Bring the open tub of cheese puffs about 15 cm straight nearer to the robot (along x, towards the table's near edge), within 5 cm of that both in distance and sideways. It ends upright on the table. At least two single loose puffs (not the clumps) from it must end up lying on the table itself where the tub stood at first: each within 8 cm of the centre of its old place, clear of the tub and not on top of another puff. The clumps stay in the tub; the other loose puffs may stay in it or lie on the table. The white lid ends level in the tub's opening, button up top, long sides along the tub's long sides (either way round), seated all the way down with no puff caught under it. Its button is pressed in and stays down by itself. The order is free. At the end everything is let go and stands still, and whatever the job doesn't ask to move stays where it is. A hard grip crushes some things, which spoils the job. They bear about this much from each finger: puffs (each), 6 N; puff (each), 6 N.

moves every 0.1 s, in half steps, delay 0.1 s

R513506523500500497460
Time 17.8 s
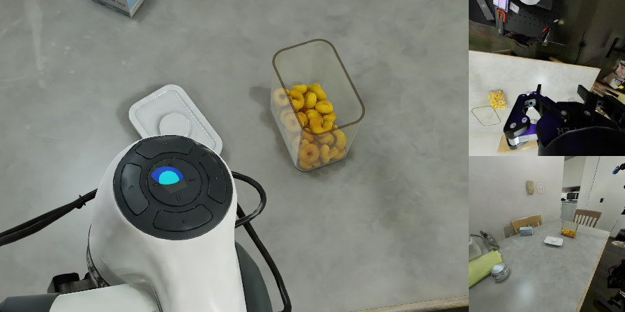C566 R471677291478597503407480471090e523592176

R525514546499500496460
R552524591501498492460
R573534630500496487465
R588540659499496486476
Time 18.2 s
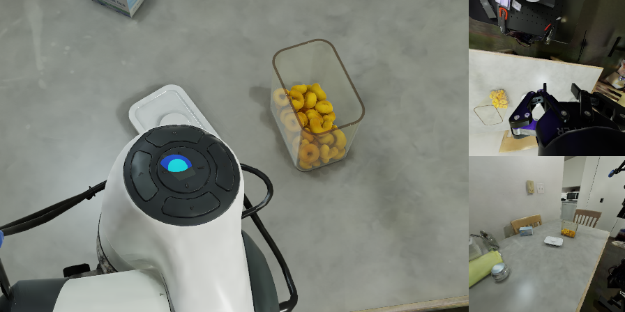C566 R475679296479598504406481471060e521589181

R592546674497496482486
R593550683496494481500
R593552686496494481500
R593552686497492480500
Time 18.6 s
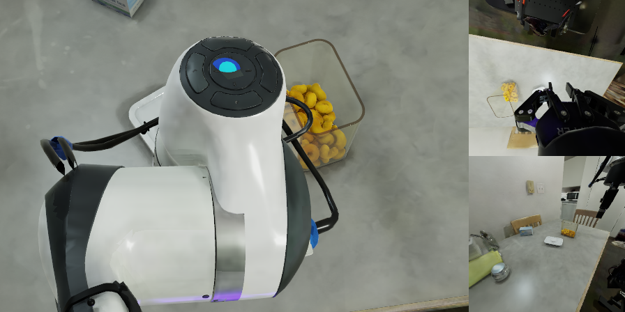C566 R488684317486599504405488471041e515582202

R593550686498494481500
R594550684498494481500
R594548684498494481500
R596548686500492480500
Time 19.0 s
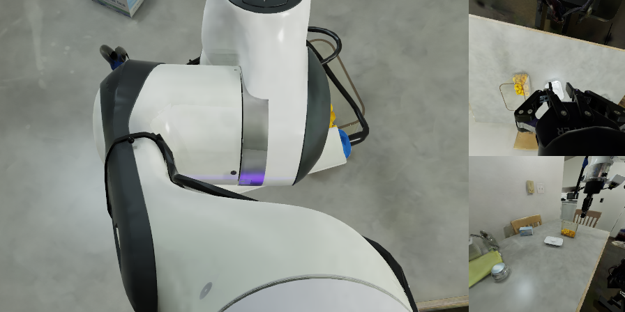C566 R499691337493600503405494470040e511580225

R596546686500492480500
R590556675501492482500
R584564664500494483500
R562568621500494487500
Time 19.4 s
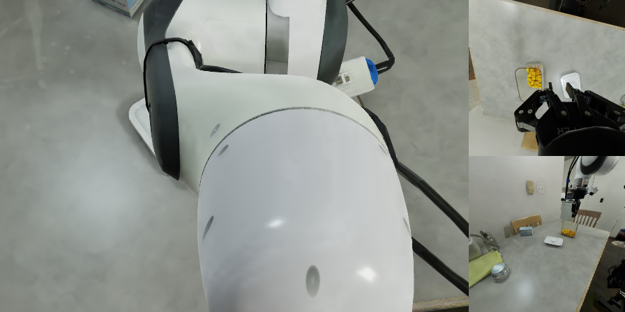C566 R513699363502600502405502468040e508587250

R541568584500494490500
R523544550501496494500
R513518530502496496500
R510496523503496498500
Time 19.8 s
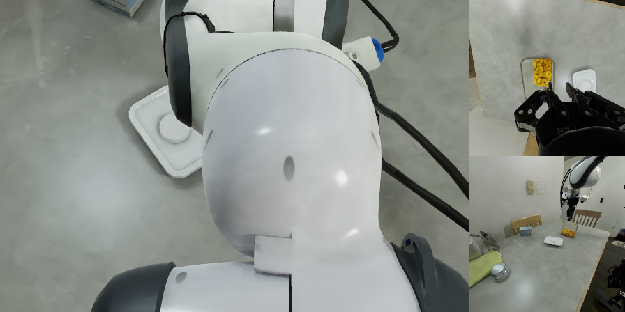C566 R518710373505600500406505467040e507594264

R509486518503496498500
R509486516
R508490511
R509494508
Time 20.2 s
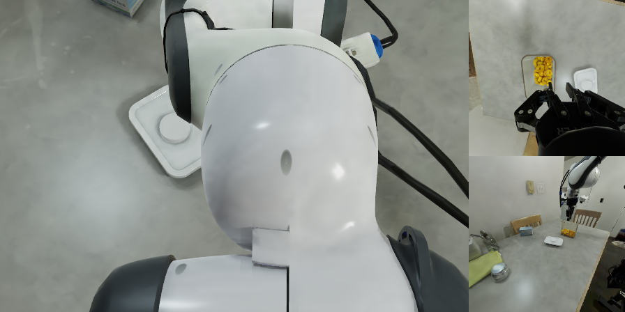C566 R518709375506600501406506467040e507595265

R508496504
R504500502
hold
hold
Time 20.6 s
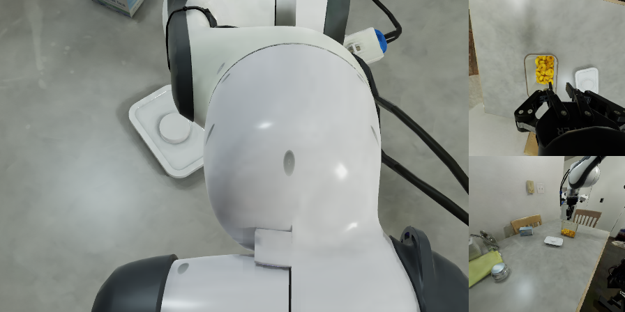C566 R519709376506600502406507466040e507595265

hold
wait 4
R500522500500500500494
R502546499500500500494
R503576500
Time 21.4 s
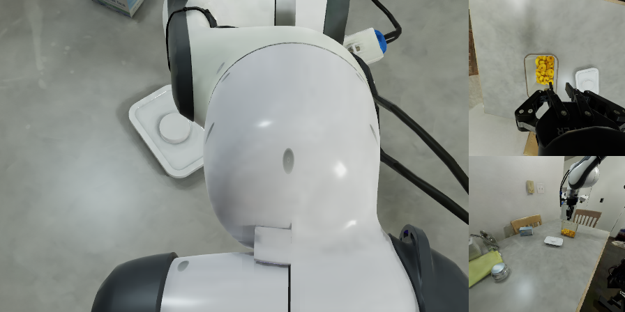C566 R520710376507600501406507466036e507596266

R504596505
R505596504
R504584502
R502564499
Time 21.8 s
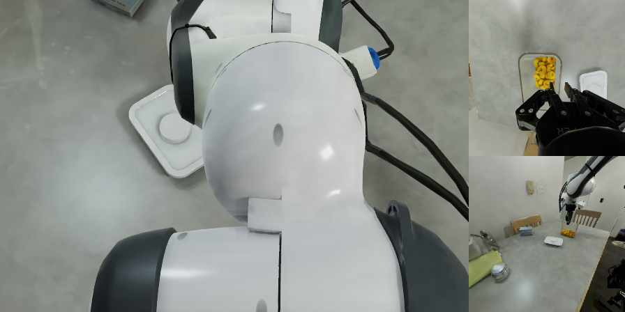C566 R521722376508600500407508465034e507600271

R499548498505502504500
R497526500505502504500
R494512499505502506500
R493504498505502506500
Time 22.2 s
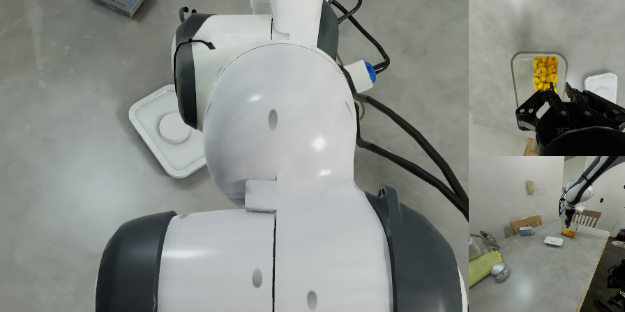C566 R521730377509600500407508465034e506603274

R493500498505502506500
R492500496504502505466
R492500496504502505466
R492500493504502505470
